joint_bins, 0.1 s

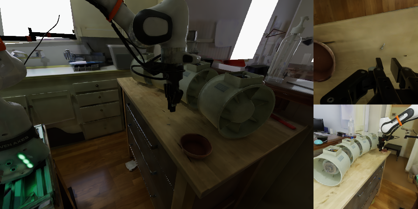R joints -33 7 3 -120 -8 129 0, 485 -304 81, -3 -9 -100, 43 90 -10, 21. Camera 141 -597 321, 60 66 -45, 75 -66 3

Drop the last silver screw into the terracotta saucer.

127 130 127 130 131 129 128 58
